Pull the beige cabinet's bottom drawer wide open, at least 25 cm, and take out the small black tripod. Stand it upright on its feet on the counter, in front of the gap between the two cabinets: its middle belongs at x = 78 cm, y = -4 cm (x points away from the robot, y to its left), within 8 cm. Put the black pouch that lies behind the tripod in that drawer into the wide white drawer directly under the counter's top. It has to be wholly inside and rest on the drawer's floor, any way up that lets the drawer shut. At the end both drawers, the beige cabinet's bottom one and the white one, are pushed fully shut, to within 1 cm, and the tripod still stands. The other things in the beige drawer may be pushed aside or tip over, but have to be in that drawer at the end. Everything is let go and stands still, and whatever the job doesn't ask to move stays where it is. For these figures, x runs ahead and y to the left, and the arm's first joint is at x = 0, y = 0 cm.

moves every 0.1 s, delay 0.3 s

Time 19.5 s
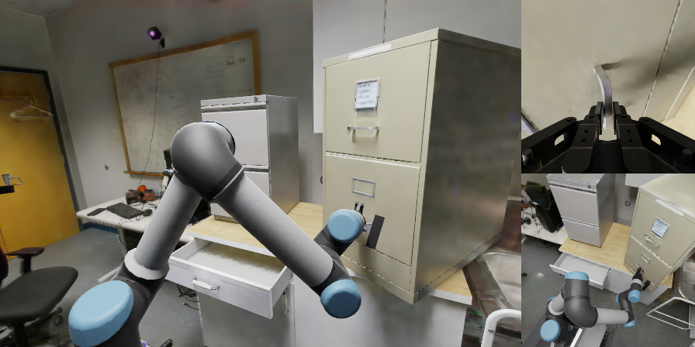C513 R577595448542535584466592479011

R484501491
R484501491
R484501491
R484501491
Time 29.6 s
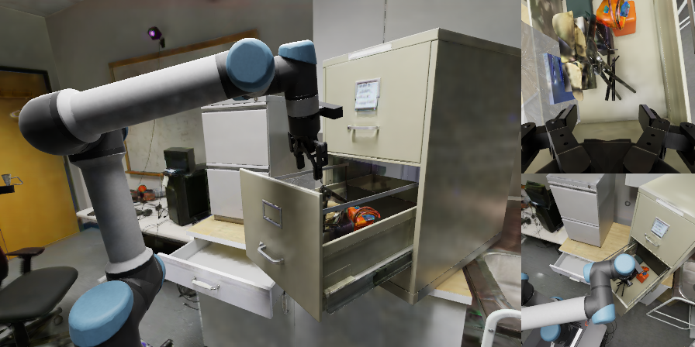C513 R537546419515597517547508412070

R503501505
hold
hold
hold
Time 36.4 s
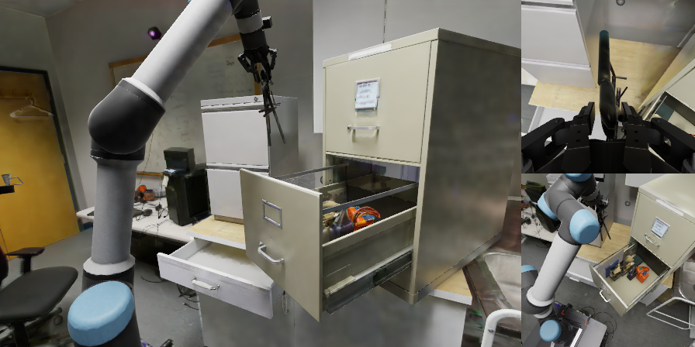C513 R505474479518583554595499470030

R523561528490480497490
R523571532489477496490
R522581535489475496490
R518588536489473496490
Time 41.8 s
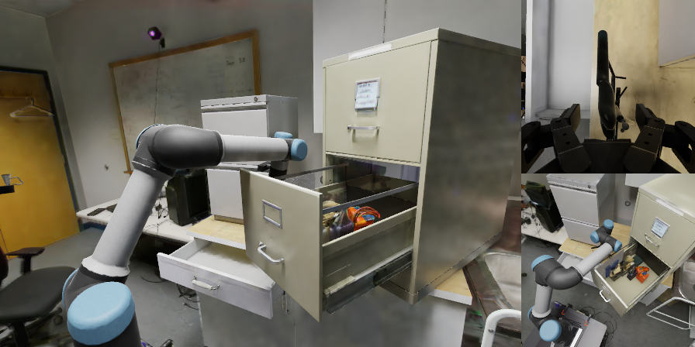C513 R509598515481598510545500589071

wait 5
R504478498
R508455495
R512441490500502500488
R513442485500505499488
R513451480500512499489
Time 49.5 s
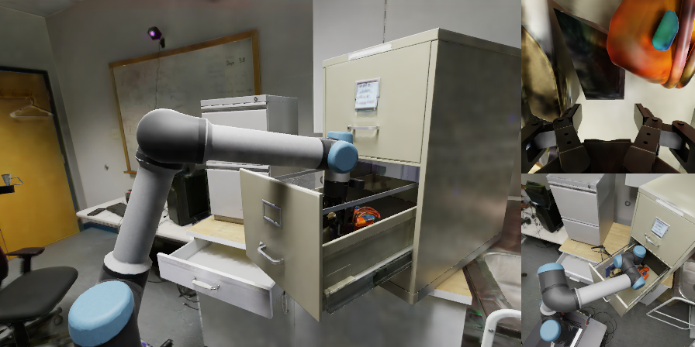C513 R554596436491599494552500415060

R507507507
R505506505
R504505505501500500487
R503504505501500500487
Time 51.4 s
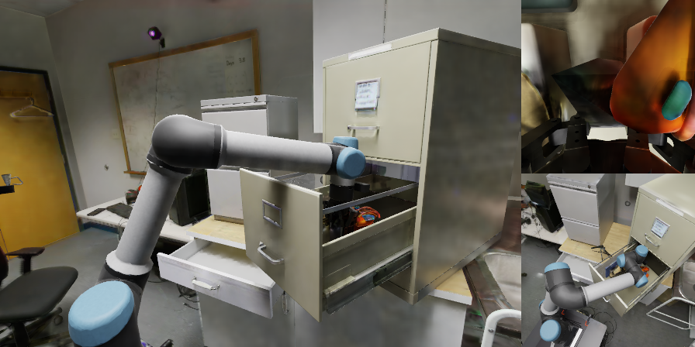C513 R558599439491599495551500414034

R474442485502501497490
R482437491503502495490
R489433495503503494490
R490433496503503494490
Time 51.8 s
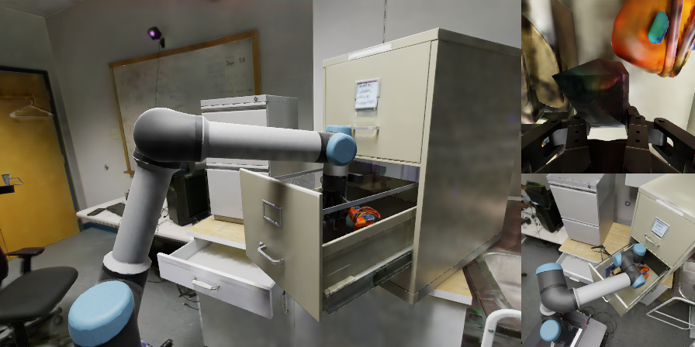C513 R549586435491600495551500414034

R488433500503503493490
R485433504504503493490
R478436511502507494490
R474439516501510495490
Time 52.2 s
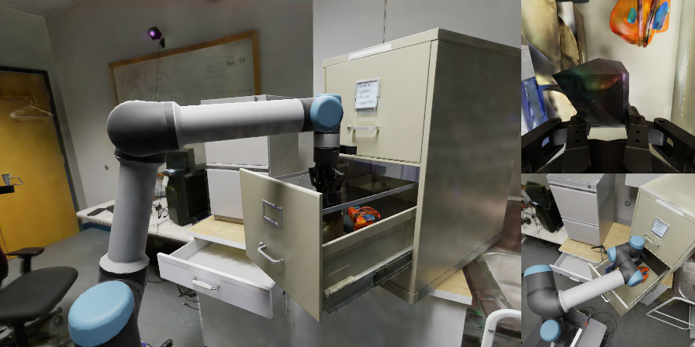C513 R545563434499600499547500412034

R467445524500513495490
R465449527500513495490
R461452529500514495490
R460453528500514495490
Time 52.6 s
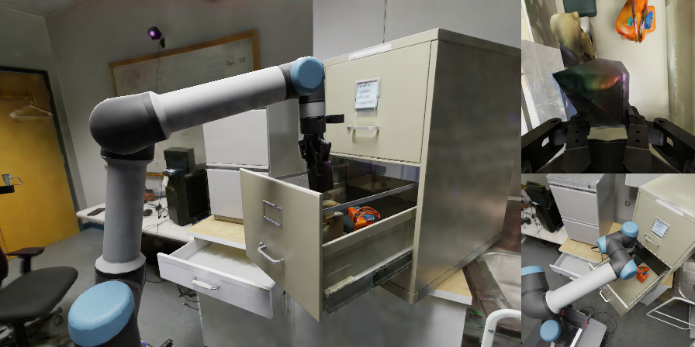C513 R537542439505600500537499407034

R456454526500512494490
R454456525501511493490
R451457522501510492490
R450458520502510492490
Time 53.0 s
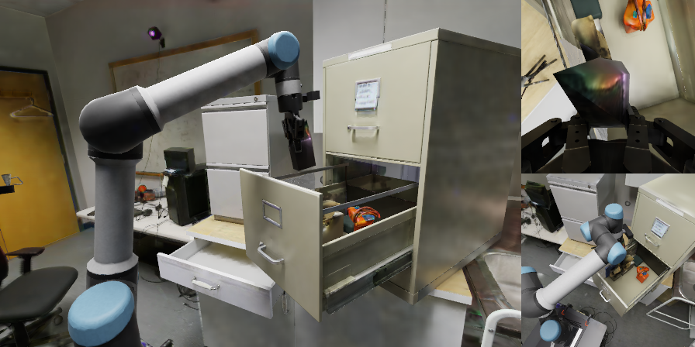C513 R522526449510599499521497402034

R449459519502509493490
R449459519502509493490
R449459519502510493490
R449459518501510493490
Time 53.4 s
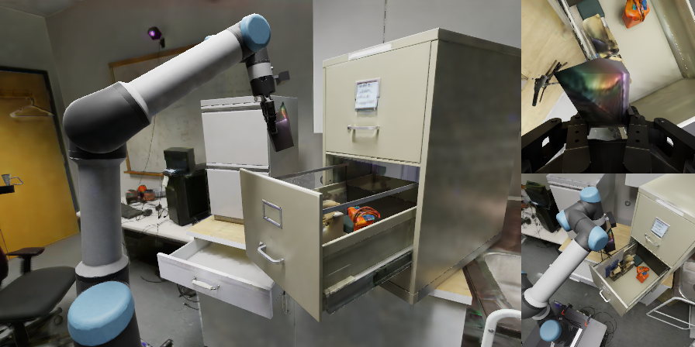C513 R503510458520598499506497400034

R449460518502510493490
R450461519501509493490
R468475512501506495490
R487489505500502498490
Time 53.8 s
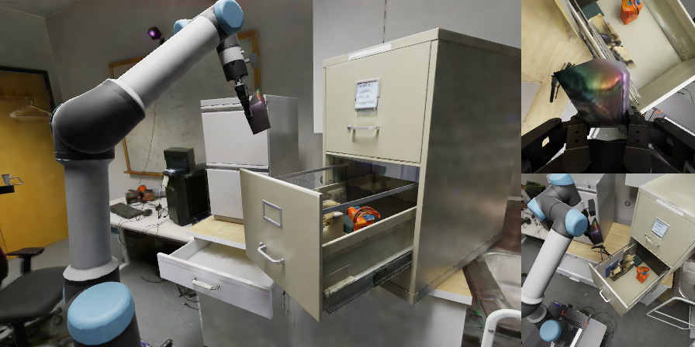C513 R486498464527596497495499400034

hold
hold
hold
hold
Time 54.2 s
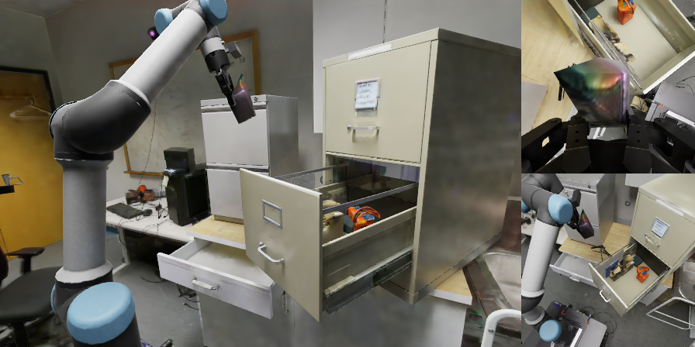C513 R478492467530595496490499400034

R501502503500501500490
R505514512499503499490
R511531525496505499490
R515550539494507499490
R516568550492509498490
R513586559490511496490
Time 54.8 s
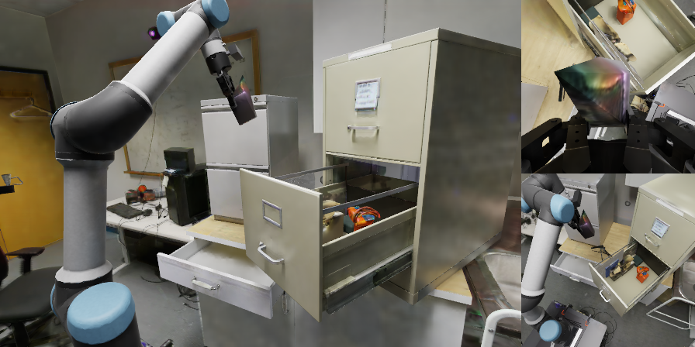C513 R481499473531595493486497401034

R508602563489512494490
R500616565488512491490
R490628563488511489490
R479636558488510486490
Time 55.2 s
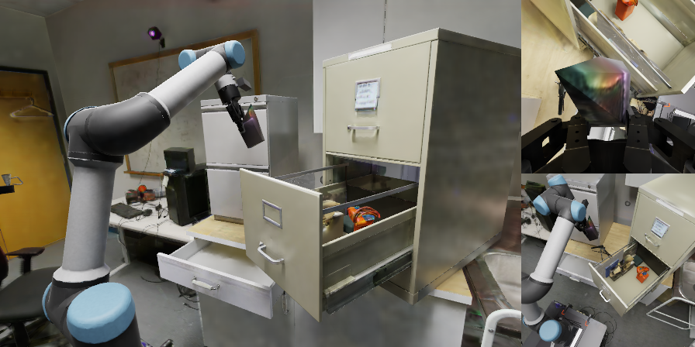C513 R485525491533592479474488404034

R469642548490509484490
R460643537491507481490
R454640524493505480490
R451633512494503480490
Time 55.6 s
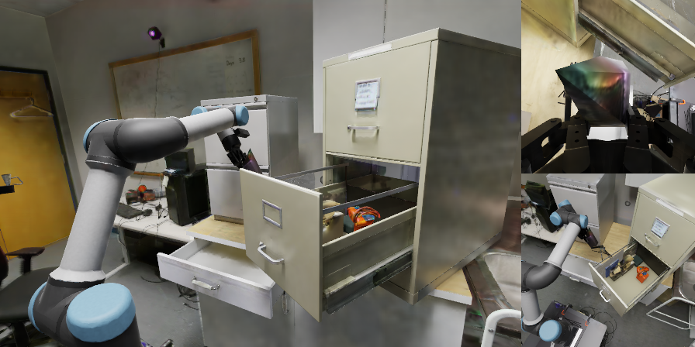C513 R477580514546579460457481412034

R449624501496501480490
R451612492497499481490
R455597484499497482490
R461582480500497484490
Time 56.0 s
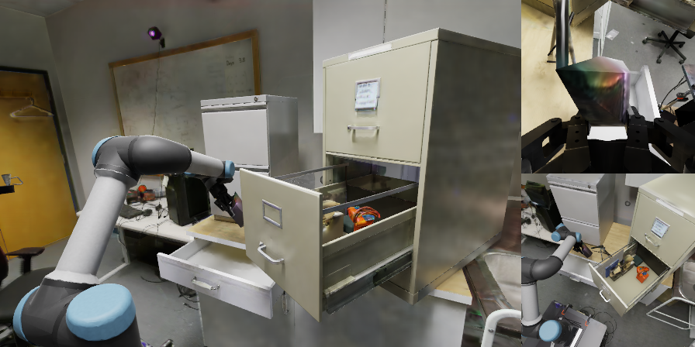C513 R461622518561565454449486415034

R468565480501497487490
R476548483500497490490
R485529488500498494490
R493514494
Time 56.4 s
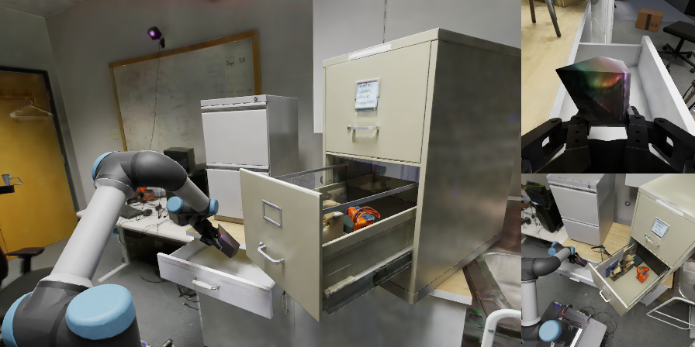C513 R447653512574551456450497413034

R498505498
R499503499
R499502499
R499502499
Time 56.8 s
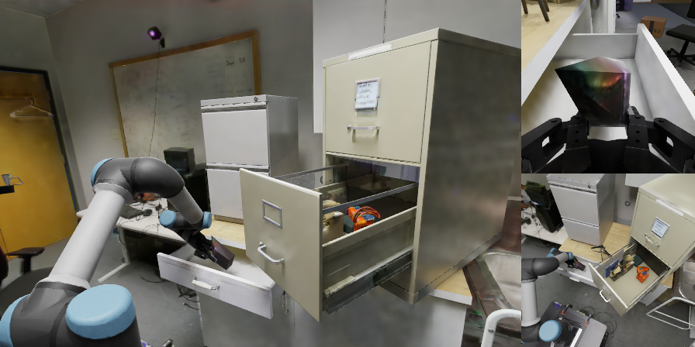C513 R443660509577547457452500412034

hold
hold
hold
hold
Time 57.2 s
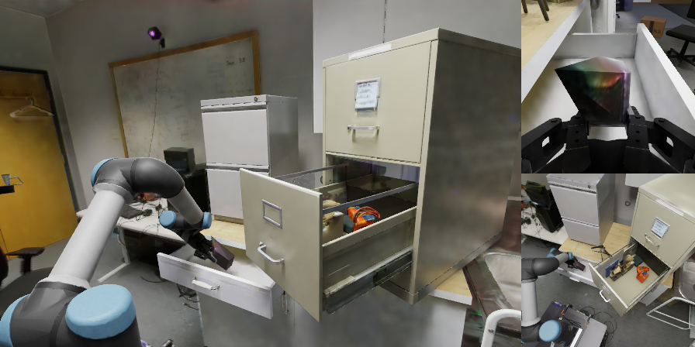C513 R443660509578547457452500412034

R500506499
R500512500
R500517500
R500517500
R500516500
R500515501
R500516501
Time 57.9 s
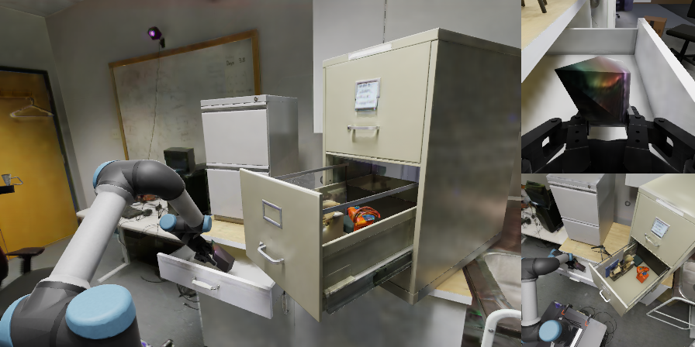C513 R443665509578546457452500412034

R500515502
R500511502
R500507502
R500504502
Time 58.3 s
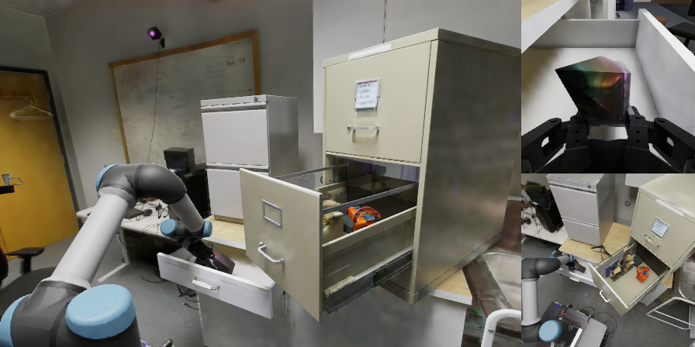C513 R443671508578546457452500412034

R500503502
R500502502
R500501502
R500500502501500500521
